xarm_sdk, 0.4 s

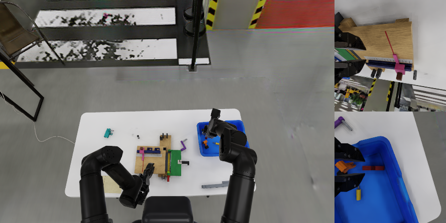R 585 -264 90, 26 -6 -97, -29 -96 -2, 27. L 376 97 79, 79 -27 -56, 59 4 81, 22. Camera 55 -30 1339, 49 2 -87, 1 -100 -2
right.set_servo_cartesian([584.9, -263.8, 90.4, -179.0, -15.2, -16.9])
right.set_gripper_position(223)
left.set_servo_cartesian([376.2, 96.5, 79.2, 124.6, 11.0, 78.5])
left.set_gripper_position(176)

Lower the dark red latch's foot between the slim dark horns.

right.set_servo_cartesian([583.2, -265.5, 87.5, -179.2, -15.0, -16.8])
right.set_gripper_position(226)
left.set_servo_cartesian([376.0, 96.5, 79.1, 124.6, 11.0, 78.5])
left.set_gripper_position(183)
